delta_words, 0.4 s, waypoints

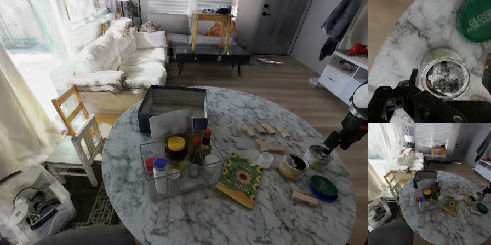R 581 464 452, 0 100 -1, -95 0 -31, 87. Camera 566, 3 62 78, 100 -5 0

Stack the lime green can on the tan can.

R left 3 down 55 away 6 tipaway 0 open 1
